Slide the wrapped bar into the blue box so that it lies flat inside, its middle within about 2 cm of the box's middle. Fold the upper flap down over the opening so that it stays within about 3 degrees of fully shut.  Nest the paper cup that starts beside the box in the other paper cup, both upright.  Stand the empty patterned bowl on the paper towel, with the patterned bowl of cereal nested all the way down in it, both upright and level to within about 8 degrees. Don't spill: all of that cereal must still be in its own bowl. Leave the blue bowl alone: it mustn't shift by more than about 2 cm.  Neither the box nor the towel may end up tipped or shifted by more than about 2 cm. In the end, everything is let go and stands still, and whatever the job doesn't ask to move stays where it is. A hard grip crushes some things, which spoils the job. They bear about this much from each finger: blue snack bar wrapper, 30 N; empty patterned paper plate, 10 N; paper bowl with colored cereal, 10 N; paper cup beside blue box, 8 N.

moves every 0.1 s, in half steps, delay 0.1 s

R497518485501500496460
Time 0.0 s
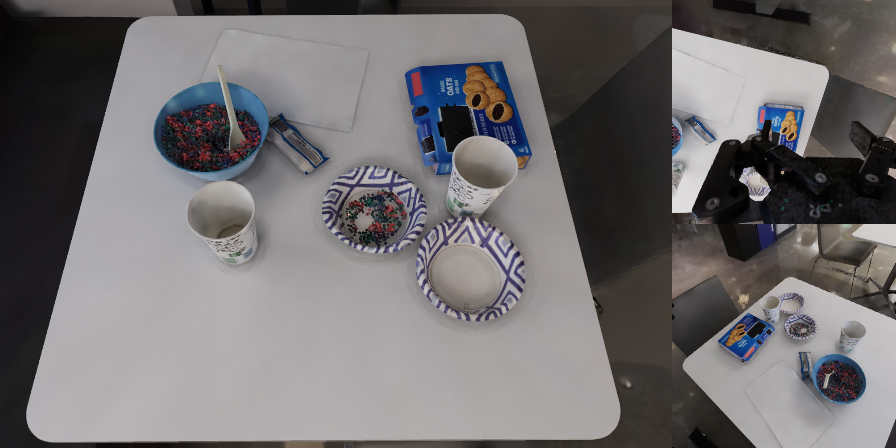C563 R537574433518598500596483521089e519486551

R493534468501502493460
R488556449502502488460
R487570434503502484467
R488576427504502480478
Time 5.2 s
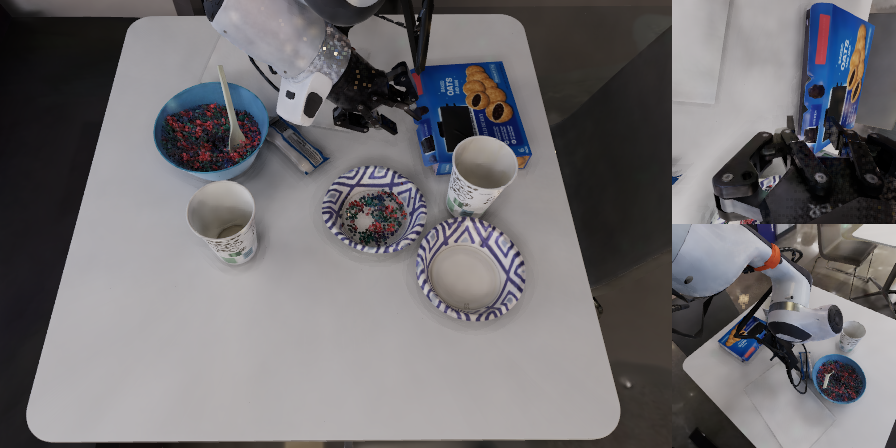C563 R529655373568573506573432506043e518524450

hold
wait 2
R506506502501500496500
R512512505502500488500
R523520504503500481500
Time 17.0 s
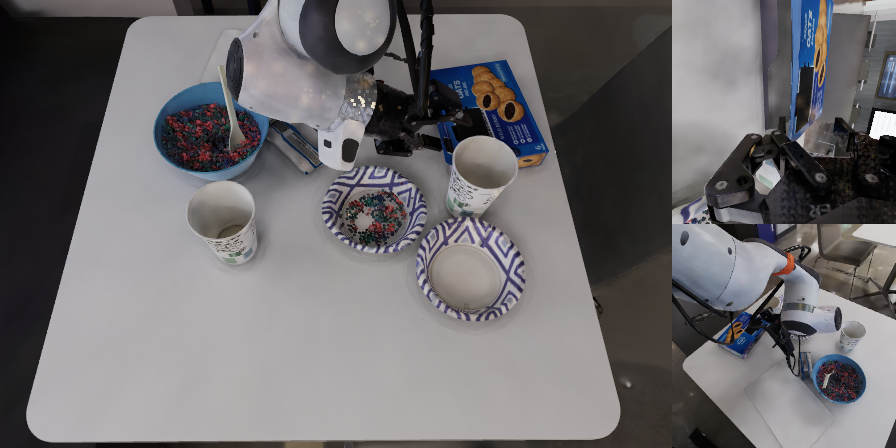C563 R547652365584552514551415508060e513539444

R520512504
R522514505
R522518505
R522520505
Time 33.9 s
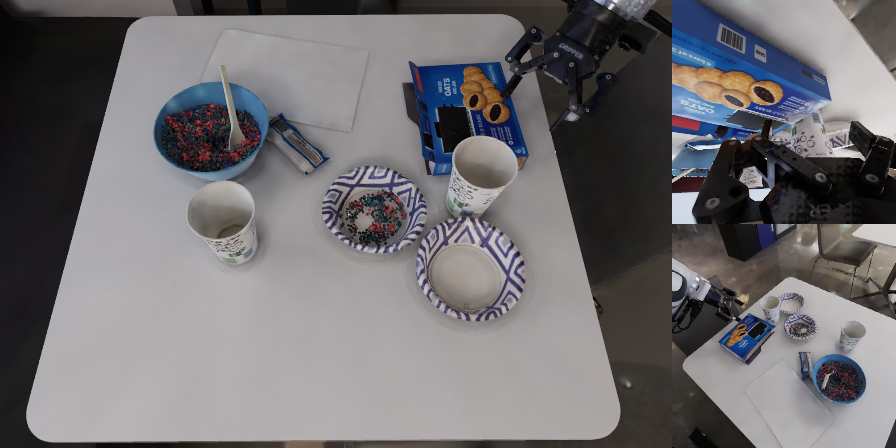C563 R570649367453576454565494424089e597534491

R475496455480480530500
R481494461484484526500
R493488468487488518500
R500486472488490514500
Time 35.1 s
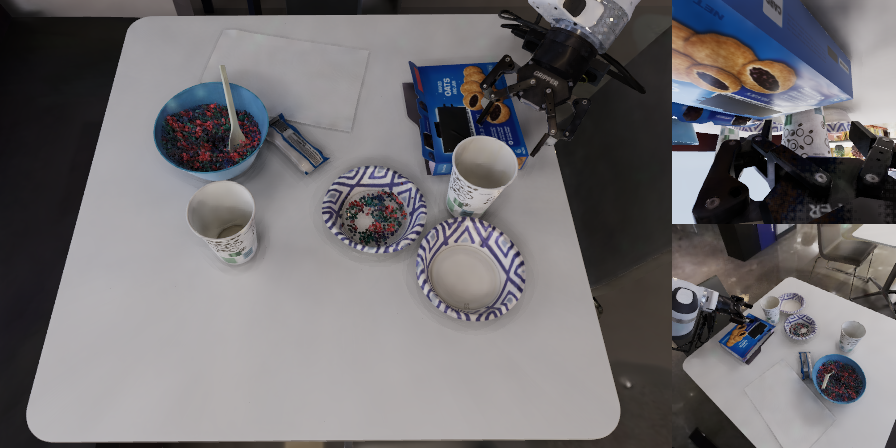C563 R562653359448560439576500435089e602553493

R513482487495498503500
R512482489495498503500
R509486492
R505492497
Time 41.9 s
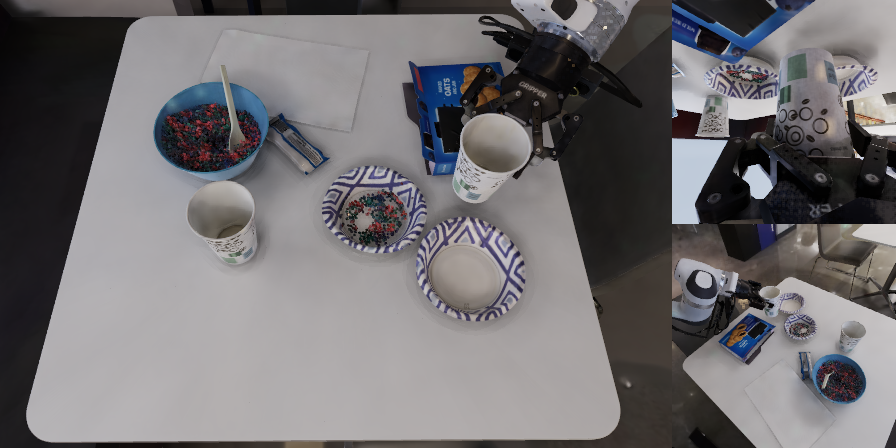C563 R549638340448557437577500436082e595548479

hold
hold
hold
hold
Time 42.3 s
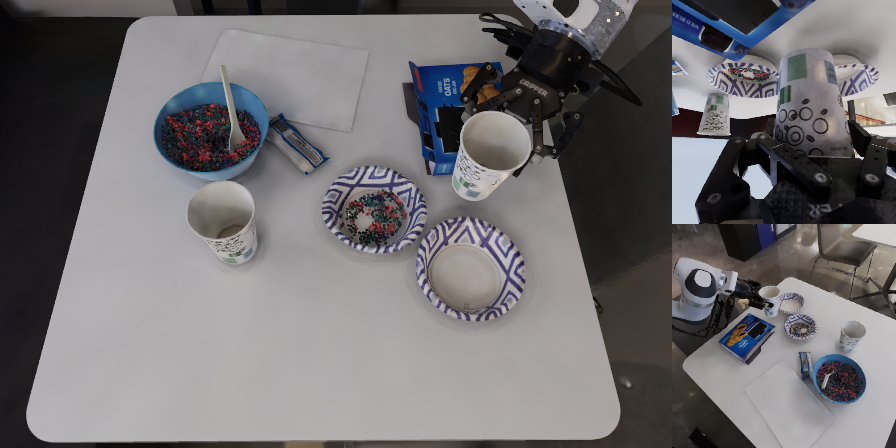C563 R549637340447557437577501436082e595547479

R481486495
R464470490
R435446485
R414430478
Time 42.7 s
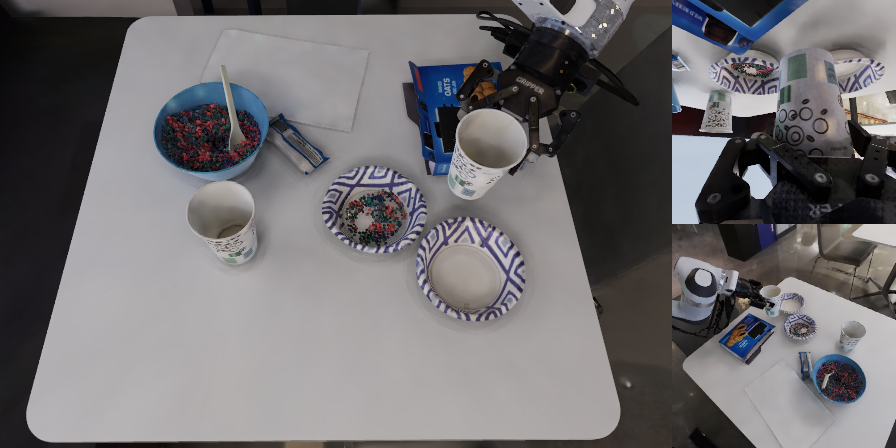C563 R546635340446556438576501435082e594546479

R407434474
R408444473501496496500
R415456473501496496500
R421466473498494496500
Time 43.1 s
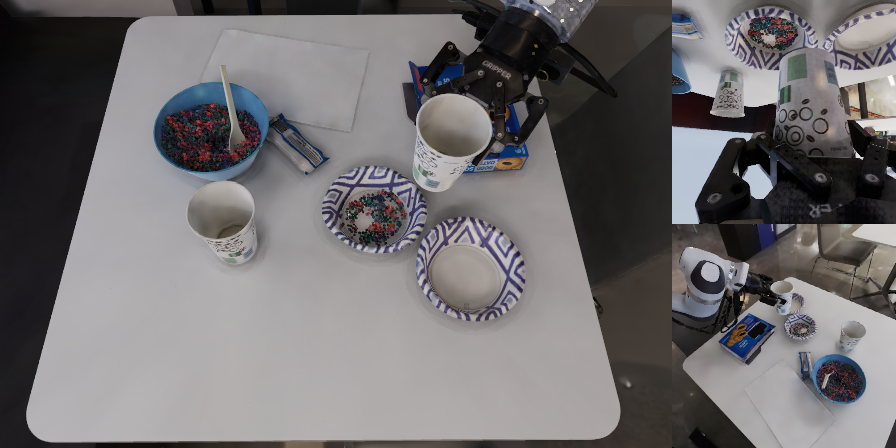C563 R531625337444556439575502434082e589540474

R424472473497494497500
R421474470497494497500
R445482475498494499500
R444480474498492499500
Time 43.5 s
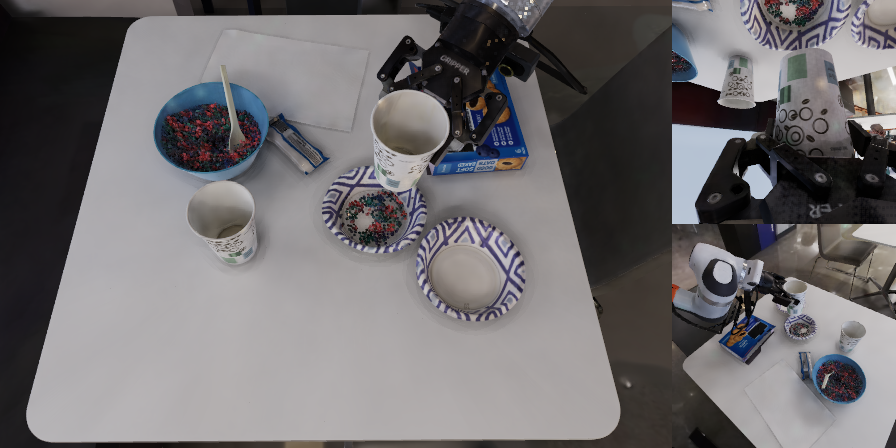C563 R518621335444556439574502433082e584536469

R442480470496492499500
R432478466496492499500
R448484469496494499500
R443484465498494499500
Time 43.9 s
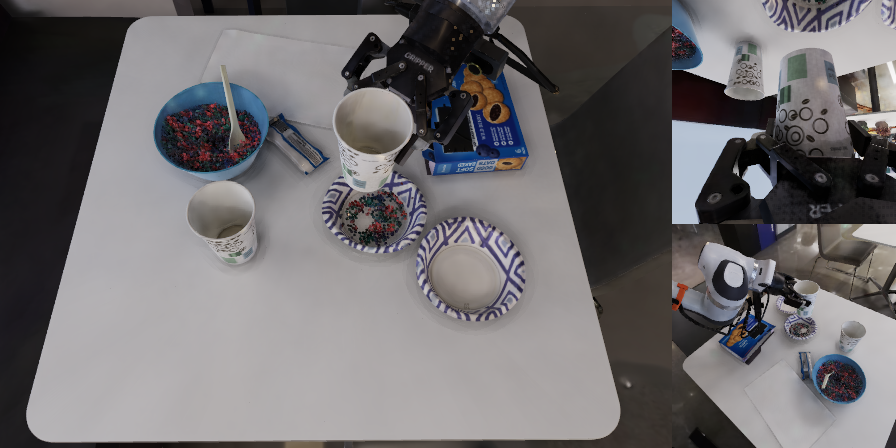C563 R507618333444555439575502433082e579535465

R441484461497492497500
R434482458497492497500
R450486463497492497500
R444492461497492497500
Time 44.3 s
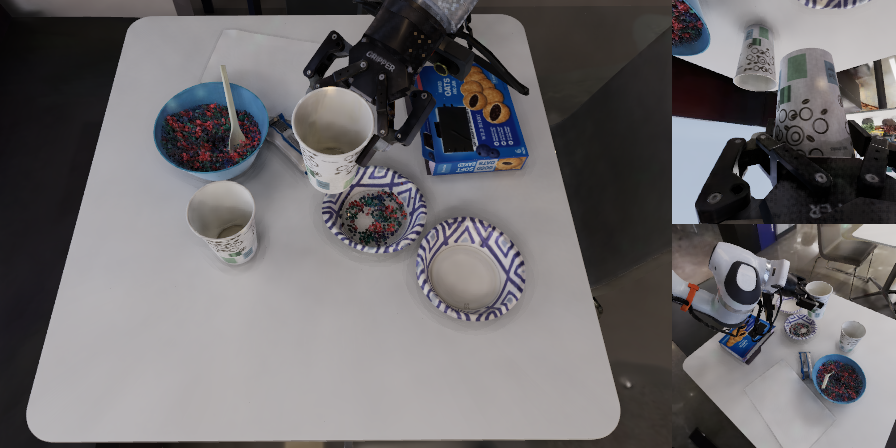C563 R496616331443555439574502433082e573534460

R441496461497492497500
R444500461497492497500
R432504459497492497500
R425506458497492497500
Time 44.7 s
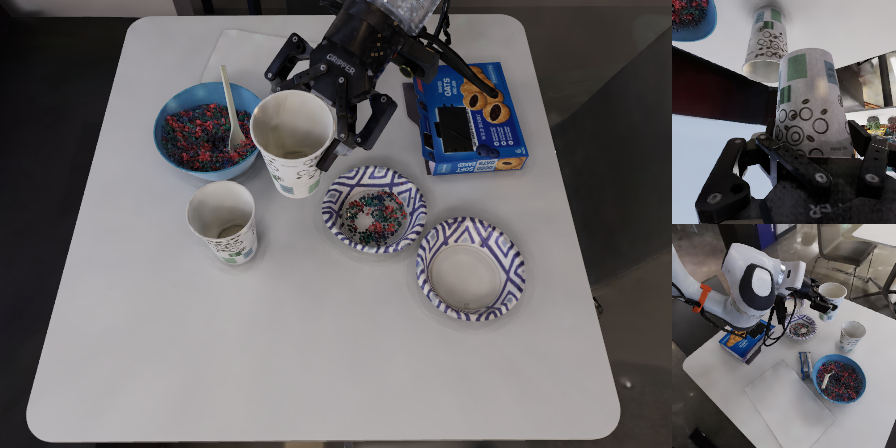C563 R486614329443555438574502433082e566533456

R434508460497492497500
R436508462497492497500
R446510465498492499500
R456510466498492499500
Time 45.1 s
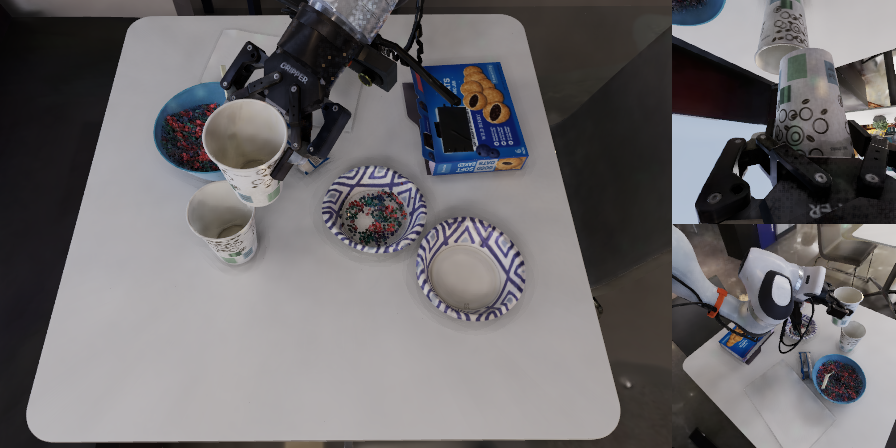C563 R473615326443555438574501433082e557534451

R464510468498492499500
R472510471497492497500
R479510475497492497500
R482512477498494499500
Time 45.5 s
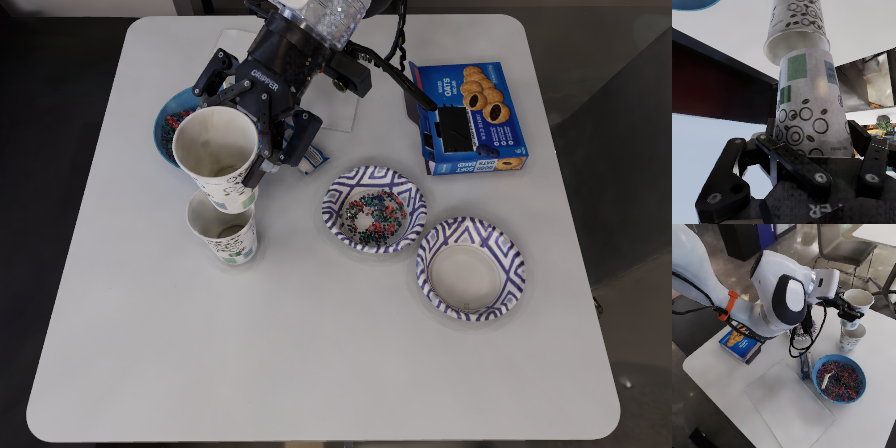C563 R467615324444555438575501434082e551535448

R485512480498494499500
R488512480498494499500
R487512481498494499500
R487514481498494499500
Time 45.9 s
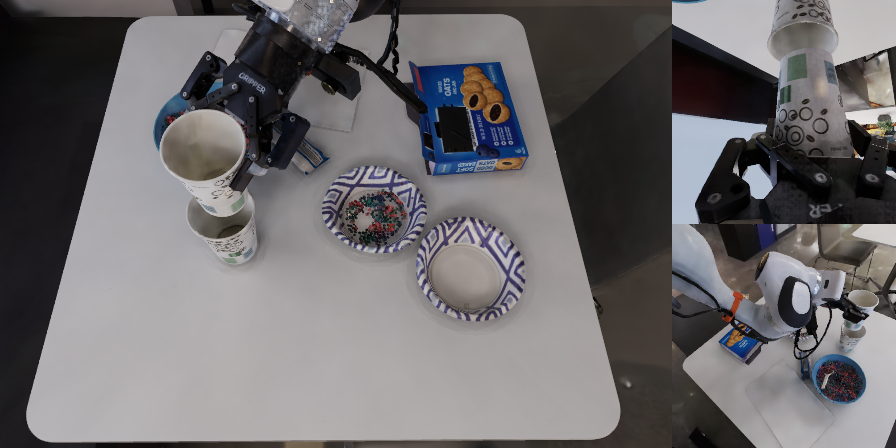C563 R464615323444555438575501434082e548535447

R490514484498494499500
R494514485498494499500
R500512484498494499500
R502512486498494499500
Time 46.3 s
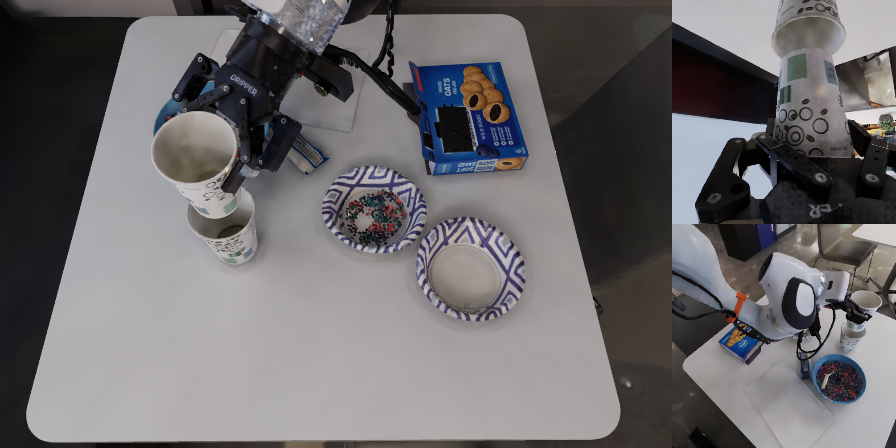C563 R462615323444555438575501434082e546535447

R504512485498494499500
R503514487498494499500
R501512490
R498508493
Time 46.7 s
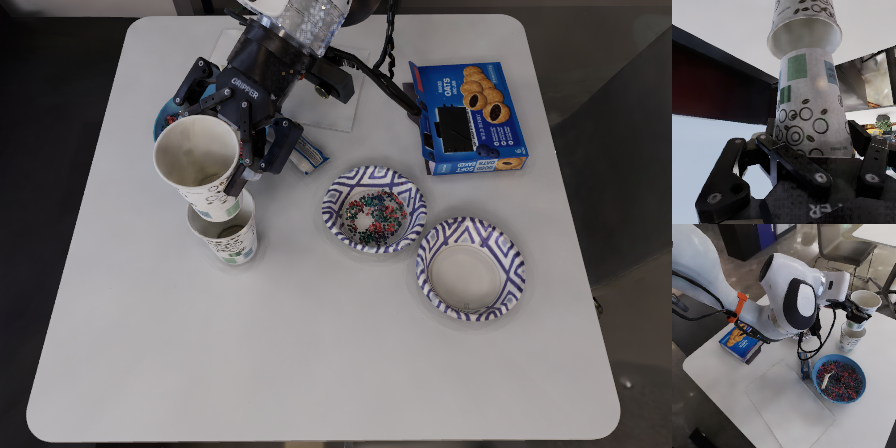C563 R463616322445555437576500435082e545536447

R498506496
R500504497
R501504498
R501504498
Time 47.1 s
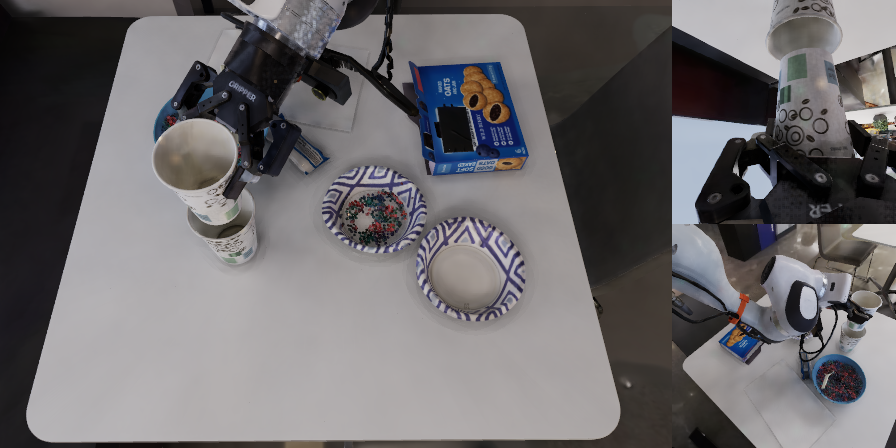C563 R462617321446555436577500436082e544536446

hold
hold
hold
hold
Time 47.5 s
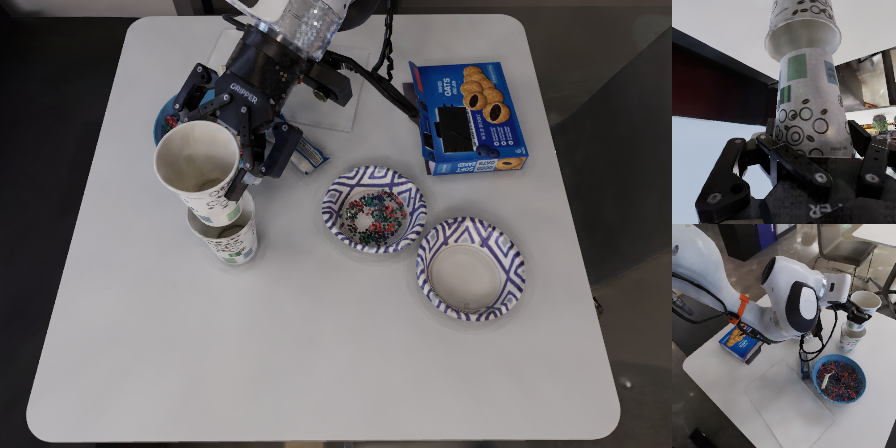C563 R463617321446555436577500436082e544536446

hold
R497496500
R497496500
R496512505
R494528508
R495546506
R495558506
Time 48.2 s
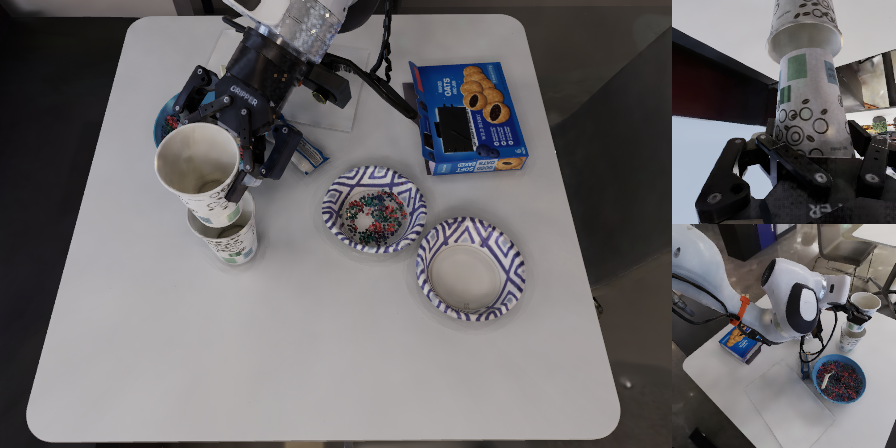C563 R462619321446555436577501436082e544538446

R496564505
R497564500
R497546497
R495540496
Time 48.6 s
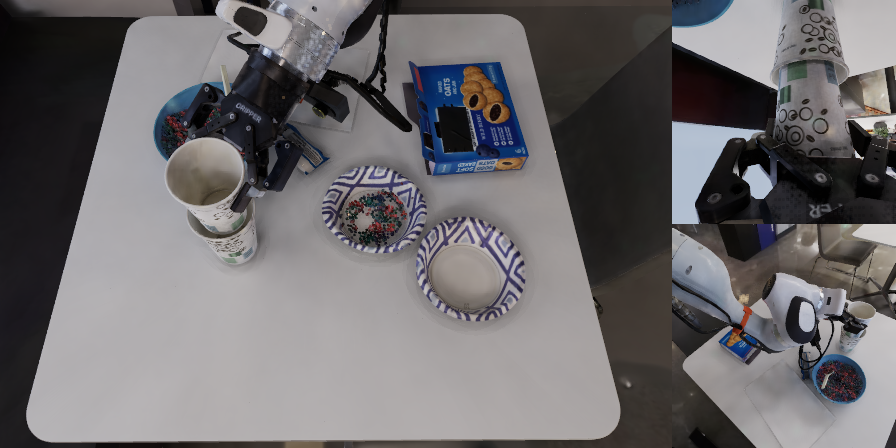C563 R462628323446555436577502436082e545544444

R495534496
R494530498
R494526498
R494524498
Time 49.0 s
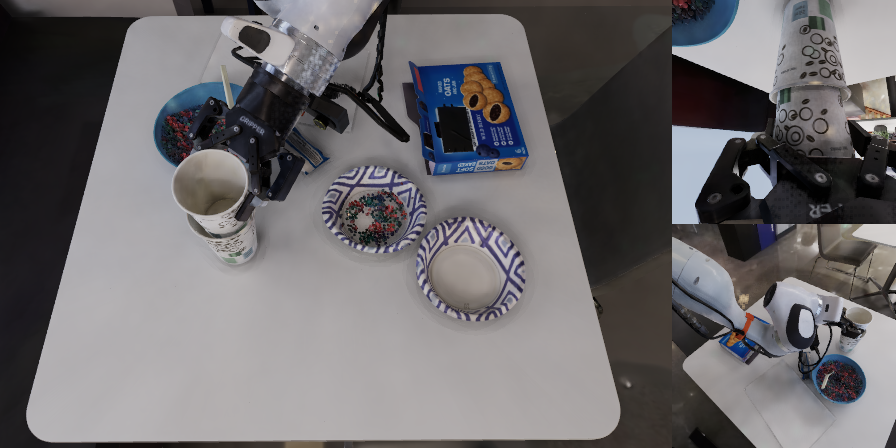C563 R462633323446555436577502436082e545548443

R494520498
R494520498
R496520499
R496520499
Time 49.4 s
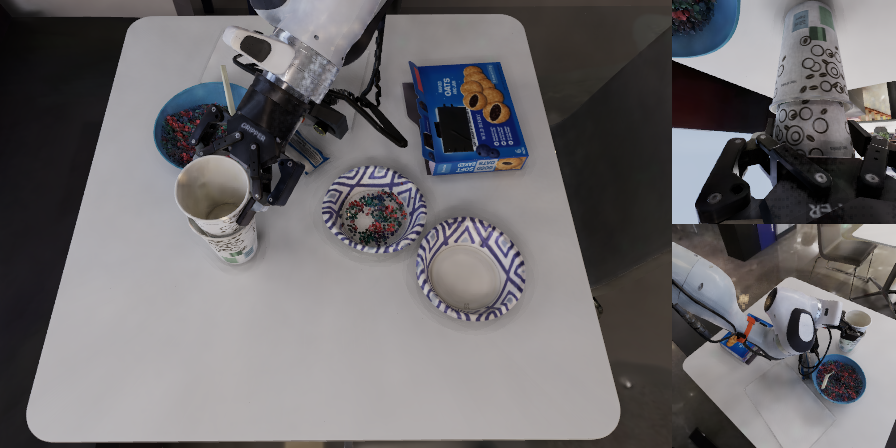C563 R462636323446555436577502436082e545551443

R497516497
R497510497
R495504496
R494500498
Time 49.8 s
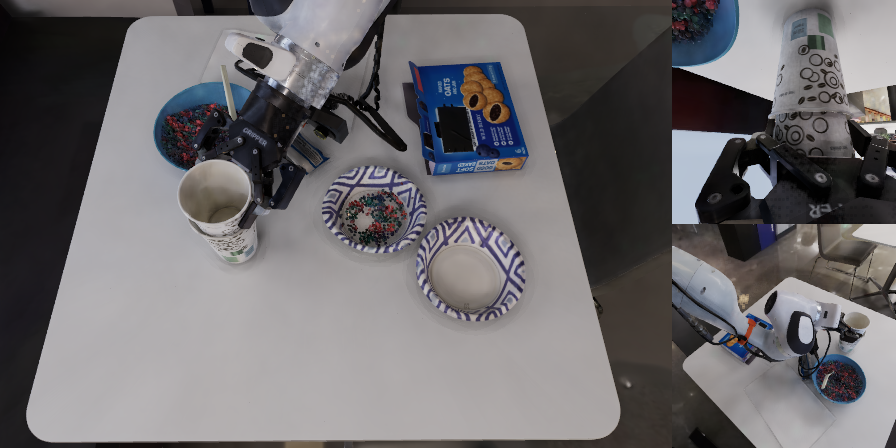C563 R462639323446555436577502436082e545553443

R494500498
R496500499
hold
hold
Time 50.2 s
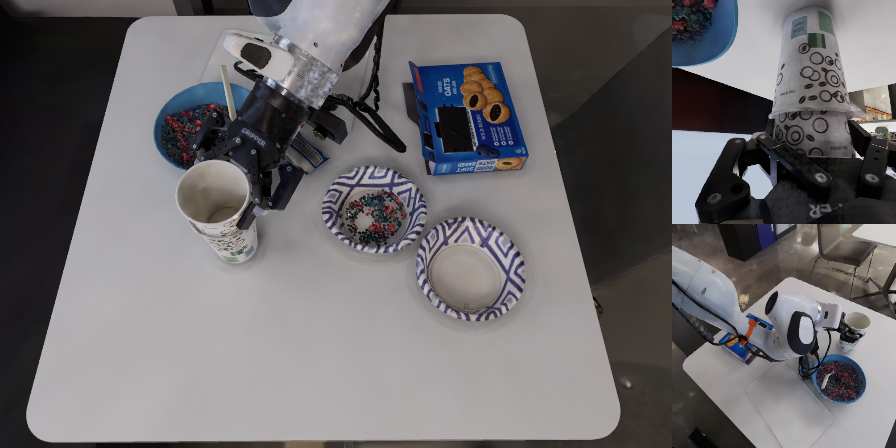C563 R461639323446555436577501436082e545553442

hold
hold
hold
hold
R500500500500500500507
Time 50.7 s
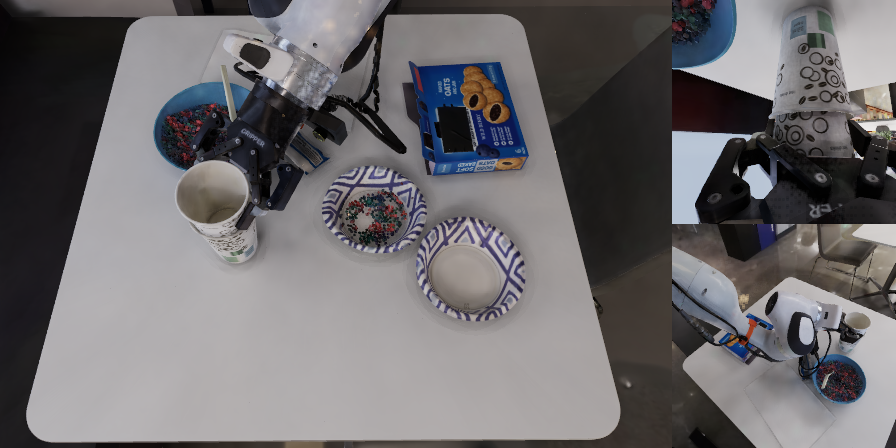C563 R461639323446554436577500436082e545554442

R500500500500500500507
R500500500500500500505
hold
R508492509
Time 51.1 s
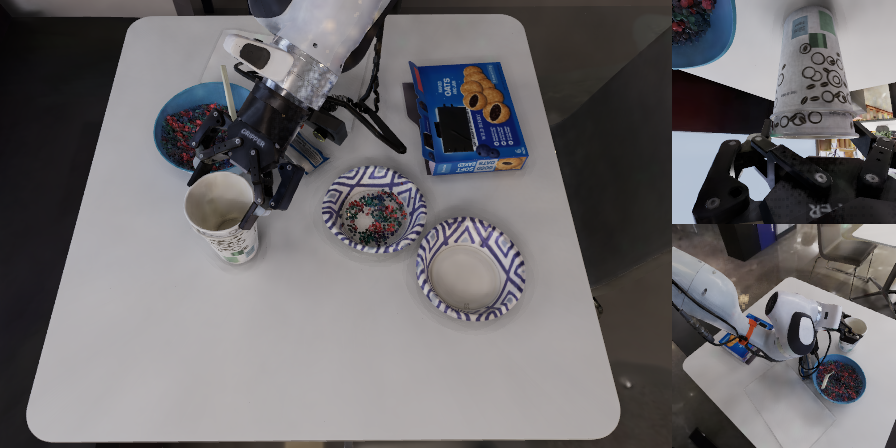C563 R461639323446554436577500436089e545554442

R514486517
R526478532
R534472547
R547464568
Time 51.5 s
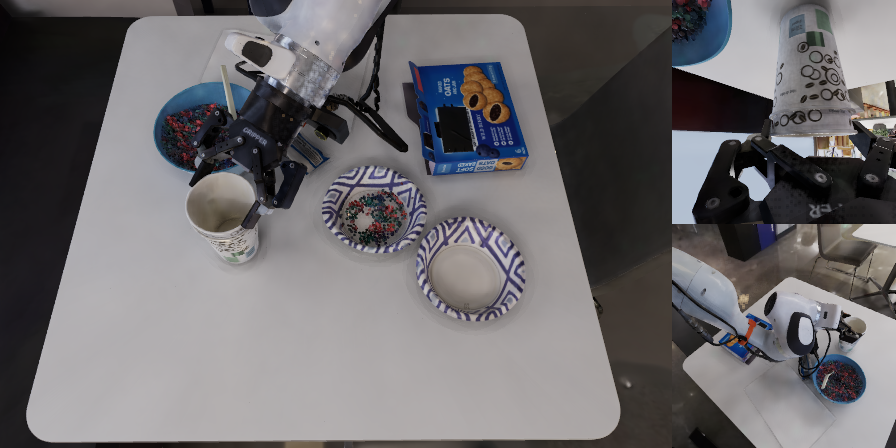C563 R463638323447553434577499437089e546553443

R559458586504506498500
R557460587504506498500
R561464598505520491500
R562472604506532487500
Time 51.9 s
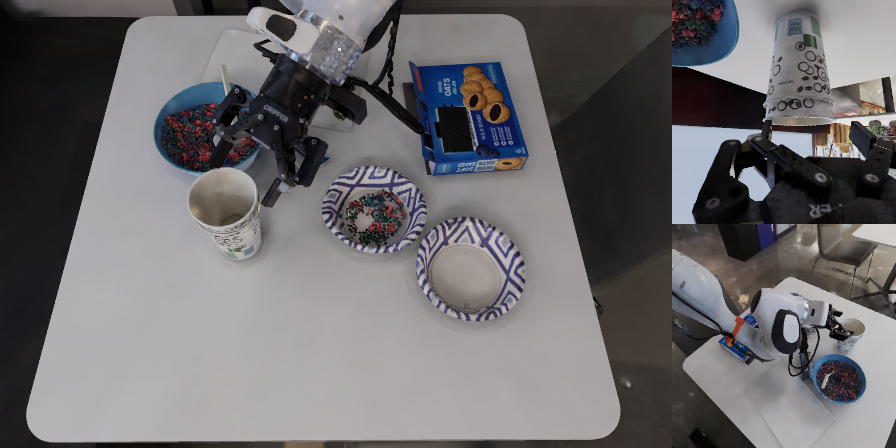C563 R469633329446552434577499436089e555549446

R553484599505546481500
R548494592508552478500
R537502580508556475500
R528506570508556475500
